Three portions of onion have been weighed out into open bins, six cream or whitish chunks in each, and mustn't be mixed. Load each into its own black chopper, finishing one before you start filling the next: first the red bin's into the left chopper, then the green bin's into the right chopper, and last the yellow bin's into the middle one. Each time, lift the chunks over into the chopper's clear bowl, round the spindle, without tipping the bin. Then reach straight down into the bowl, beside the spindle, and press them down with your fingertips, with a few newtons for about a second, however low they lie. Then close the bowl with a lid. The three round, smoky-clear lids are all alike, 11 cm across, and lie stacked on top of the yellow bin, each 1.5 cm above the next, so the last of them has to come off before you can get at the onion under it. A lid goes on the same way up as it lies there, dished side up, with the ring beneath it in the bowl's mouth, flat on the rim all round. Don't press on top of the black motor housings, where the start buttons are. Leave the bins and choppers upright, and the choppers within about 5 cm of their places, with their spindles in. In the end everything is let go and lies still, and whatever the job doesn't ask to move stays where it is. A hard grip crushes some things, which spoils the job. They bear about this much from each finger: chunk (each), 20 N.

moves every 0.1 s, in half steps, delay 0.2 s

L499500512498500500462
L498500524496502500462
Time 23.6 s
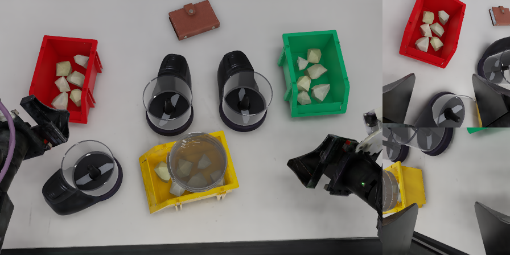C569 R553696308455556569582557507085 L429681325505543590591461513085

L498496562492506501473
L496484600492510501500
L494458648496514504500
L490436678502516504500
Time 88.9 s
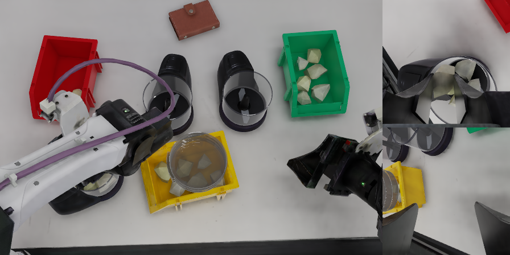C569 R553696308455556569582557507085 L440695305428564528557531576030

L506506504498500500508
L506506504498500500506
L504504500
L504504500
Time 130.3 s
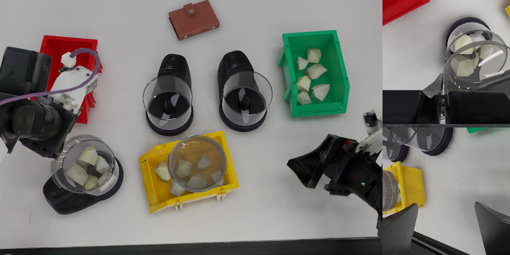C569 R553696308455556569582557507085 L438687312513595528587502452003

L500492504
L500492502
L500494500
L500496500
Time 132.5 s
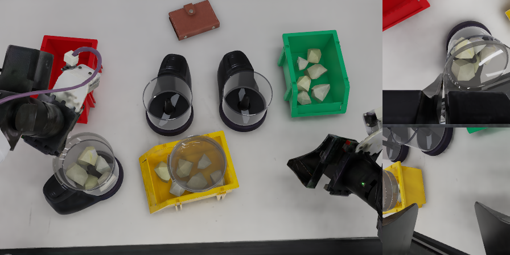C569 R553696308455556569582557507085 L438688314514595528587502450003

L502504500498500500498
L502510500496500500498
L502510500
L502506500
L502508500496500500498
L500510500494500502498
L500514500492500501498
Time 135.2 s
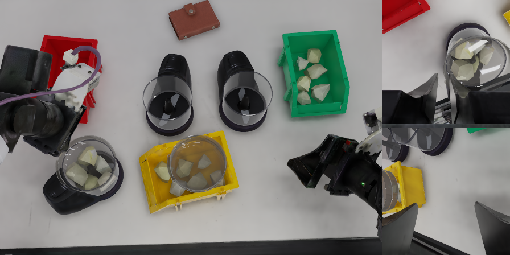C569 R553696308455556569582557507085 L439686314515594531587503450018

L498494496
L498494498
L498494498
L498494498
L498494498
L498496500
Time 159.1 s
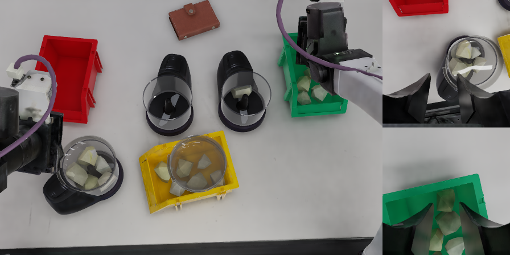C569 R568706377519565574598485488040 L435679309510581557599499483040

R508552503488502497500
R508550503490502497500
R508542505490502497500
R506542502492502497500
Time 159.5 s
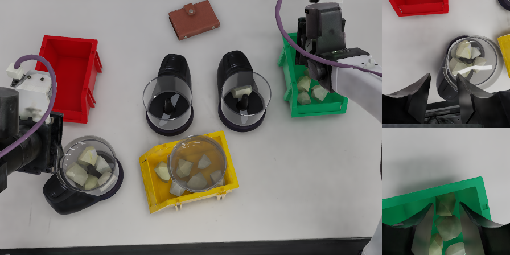C569 R569710378520567572598484488040 L435679309510581557599499483040

R504534502492502497500
R502530498492500497500
R502524498494500498500
R502522496
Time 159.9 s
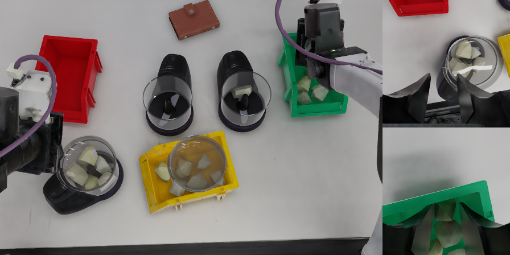C569 R569713379521568571598483488040 L435679309510581557599499483040

R502524496494500498495
R502524494494500498495
R502522496494500498492
R502516496496500498492
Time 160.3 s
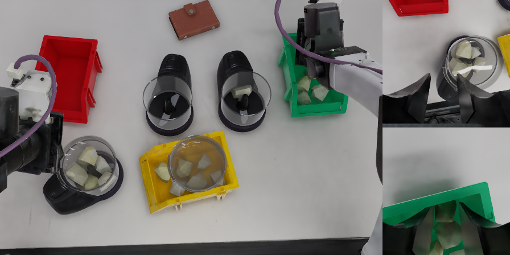C569 R569714379521568570598483488037 L435679309510581557599499483040

R502506498498500500492
R502500498500500500492
R500500498500500500492
R500500498500500500495
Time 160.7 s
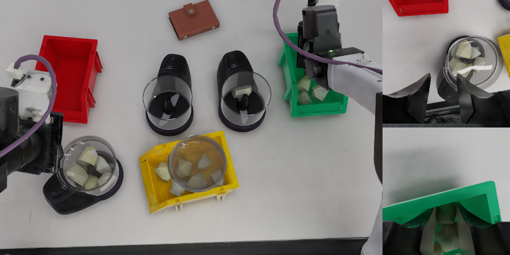C569 R569716379521569569598482488029 L435679309510581557599499483040

R500500498500500500495
R500500498500500500506
hold
hold
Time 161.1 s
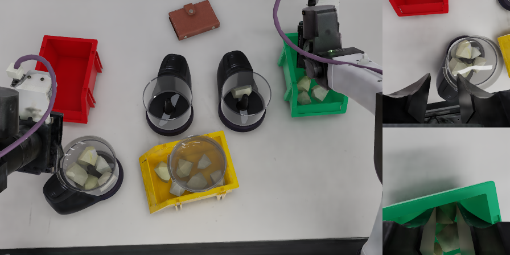C569 R569716379521569569598482488029 L435679309510581557599499483040

hold
R496484496502500500500
R490468495506498500500
R485442487510496503500
R481418479516496503500
R482378475520496503500
R477350476526494506500
R462338471514490505500
R453344457496484506500
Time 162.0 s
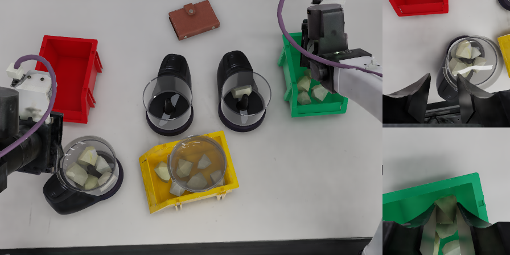C569 R569707377520566572598484488029 L435679309510581557599499483040

R417394422468470506500
R382434396447458509500
R361478361429450509500
R354500340419448509500
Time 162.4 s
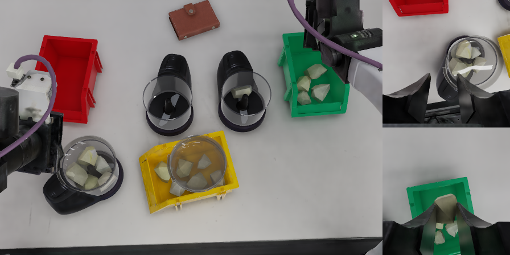C569 R562684374513565575599487495029 L435679309510581557599499483040

R362506339415454507500
R370518339412458504500
R399540359418468499500
R426554375424478495500
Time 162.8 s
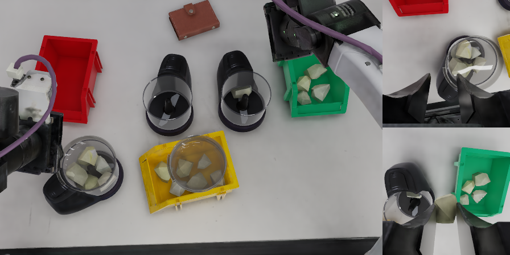C569 R540678358493584553597494523029 L435679309510581557599499483040

R464554405442488492500
R486546437458496493500
R497524458474500496500
R496506472486502499500
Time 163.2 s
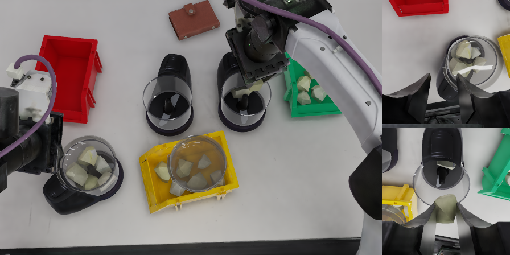C569 R528686345490597523593501536029 L435679309510581557599499483040

R493498480492502501500
R493496484494502502500
R493496484494502502500
R493496484
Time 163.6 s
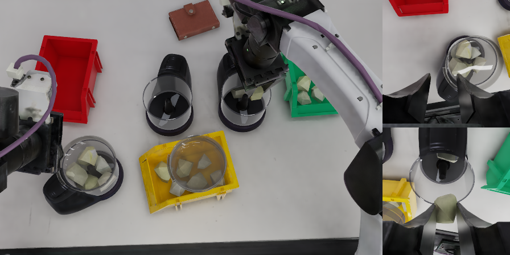C569 R529688342492598518593501536029 L435679309510581557599499483040

R493496486
R493496490
R494496494
R496498498
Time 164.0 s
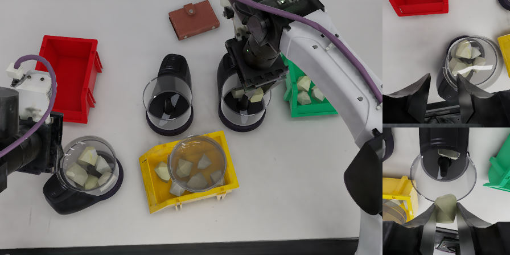C569 R528688341491598516594503535029 L435679309510581557599499483040

hold
hold
hold
hold
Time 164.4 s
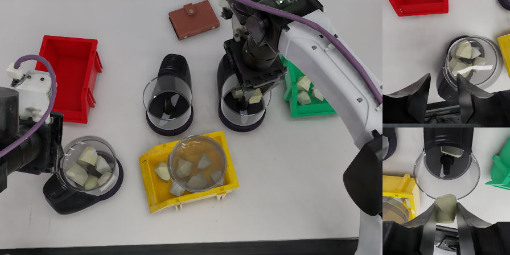C569 R528688340491598515594503535029 L435679309510581557599499483040

R500516500498498498500
R500528500496498498500
R500542500492498495500
R500554500488500493500
R502560498487498491500
R502560496486498493500
R502552494488498493500
R502548494490498493500
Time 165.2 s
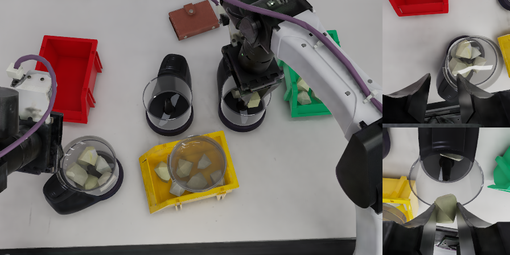C569 R528694340494599510594502535029 L435679309510581557599499483040

R502550494490498493500
R502554494488498493500
R504554494488498493500
R504550494490498493500
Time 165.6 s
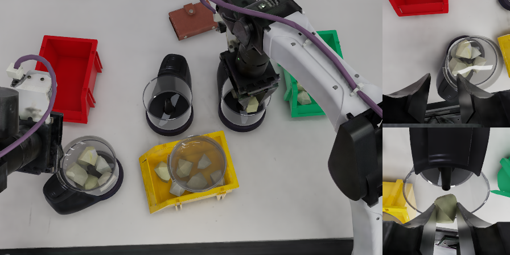C569 R528699340497600505594501535029 L435679309510581557599499483040

R502536496494498496500
R502522496
R502514496498498498514
R504514496498498498508
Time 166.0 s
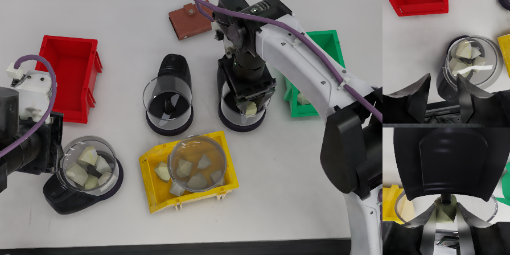C569 R528704339499600501594501535029 L435679309510581557599499483040

R504514494498498498506
R504514494
R504514494
R502508496
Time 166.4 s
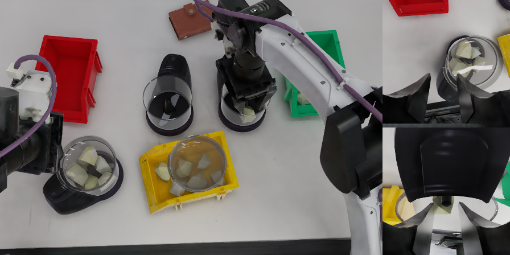C569 R528705339499600501594501535038 L435679309510581557599499483040

R502504498
R502504496
R502504496
R502504496
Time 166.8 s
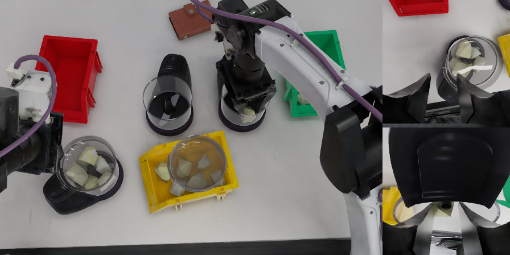C569 R528706339499600501594500535037 L435679309510581557599499483040

R502502496
R502500496
R502500496
R502500496
R500486500502500502500
R500472502506502504500
R500442506513502509500
R499414508521502511500
R507374510525492516500
R515338515529484516500
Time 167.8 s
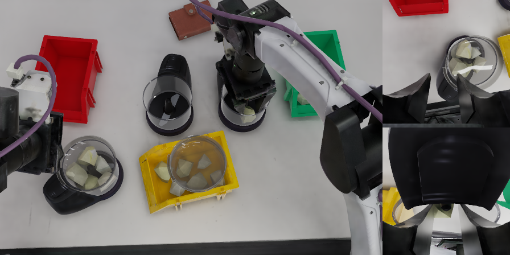C569 R528706339499600501594500535037 L435679309510581557599499483040

R542360529525454516520
R565396542521428511520
R589440546518406507514
R601462549516396503500
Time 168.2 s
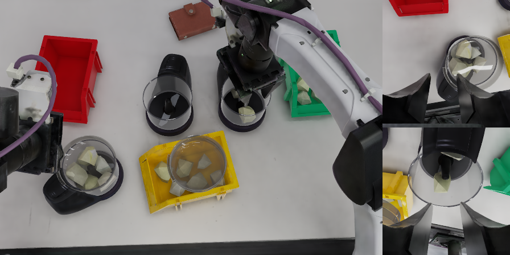C569 R529691341493599509588502547049 L435679309510581557599499483040

R595464550522388505500
R591460546524382508500
R587458548529380510500
R587456554533380512500
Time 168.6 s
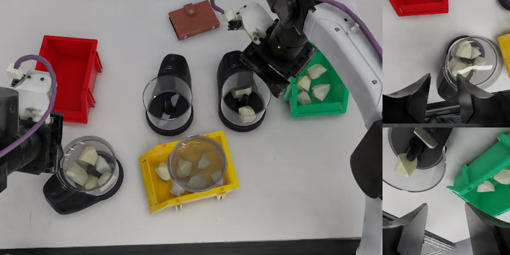C569 R544690347489599506559502581057 L435679309510581557599499483040

R583464551535384510500
R579472553535388510500
R552502539521418511500
R528524526509446511500
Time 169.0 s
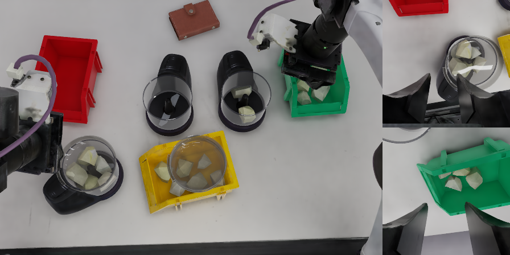C569 R559690352482598504510498599057 L435679309510581557599499483040

R507528516501470508500
R497534510497484508500
R497524510498492506500
R497508510502498506500
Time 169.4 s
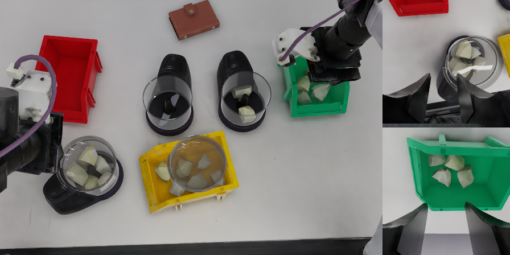C569 R565694355479598500483496599057 L435679309510581557599499483040

R497494510506500506500
R497490510506502506500
R497490510506502506500
R499488510506502506500
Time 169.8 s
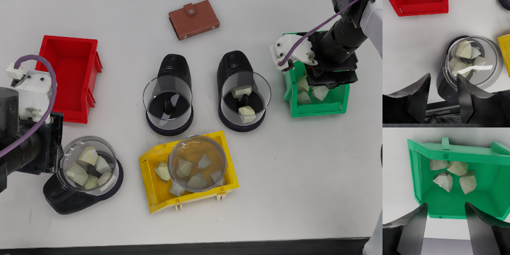C569 R565697355479598497480498598057 L435679309510581557599499483040

R497488510506502506500
R497488508504500504500
R500488506
R502490506
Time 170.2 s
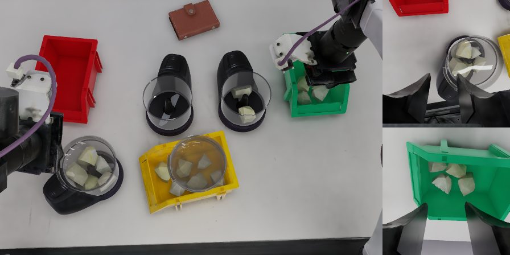C569 R564697355477597498480497598057 L435679309510581557599499483040

R504490506
R504490506
R502492504
R500494502
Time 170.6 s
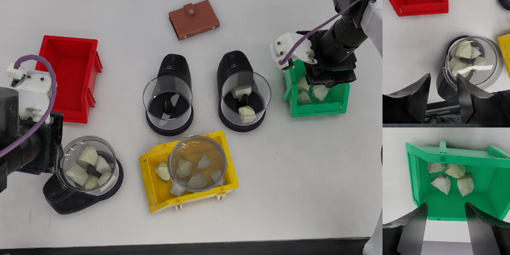C569 R564697355476597499480497598057 L435679309510581557599499483040

hold
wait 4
R500514496498498500495
R500528494494496500495
R505558490486496499492
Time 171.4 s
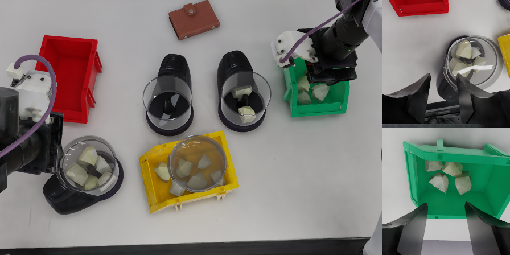C569 R564696356476597500480496598056 L435679309510581557599499483040

R509584485478496501495
R511594485476498500500
R513594483476500498500
R509568483482500499500
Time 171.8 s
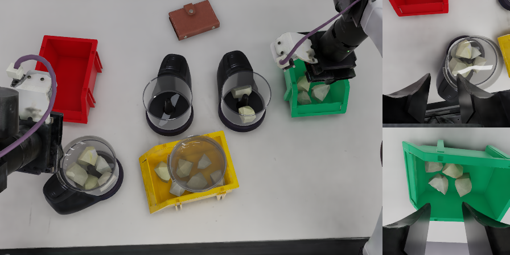C569 R565699356476597497478498598048 L435679309510581557599499483040

R505542484488500499500
R503530486490500499500
R503530484490500499500
R503530484490500499500
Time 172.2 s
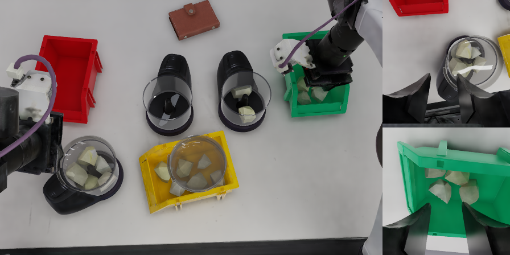C569 R566706356476597493479502598048 L435679309510581557599499483040

R503530484490500499500
R503528486490500499500
R503524490492500499500
R500514494
R500502496
R500496500
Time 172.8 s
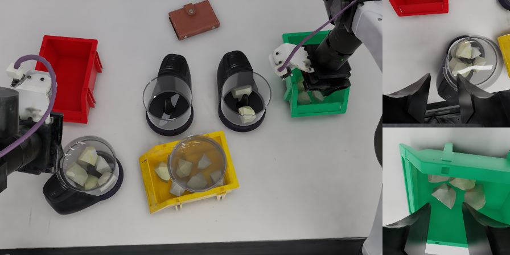C569 R566709355477597488478506597048 L435679309510581557599499483040

R500494502
R500494502
R500494502
R500494502
R500494502
R500494502
R500494502
R498494502
R500502502
R502510502498502500500
R504520502496502500500
R506528500492502499500
R506536500490502499500
R506540498490502499500
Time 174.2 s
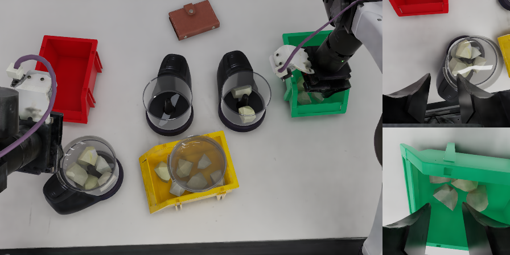C569 R566710354477596488479507597048 L435679309510581557599499483040

R506536498492502499500
R506530498492502499500
R504524500
R502520500
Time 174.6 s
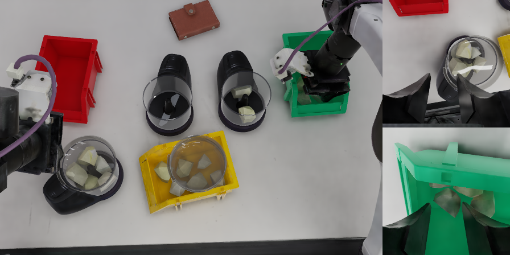C569 R568715354477596484480512597048 L435679309510581557599499483040

R500514502
R498508504
R498506504500500500495
R498506504500500500495
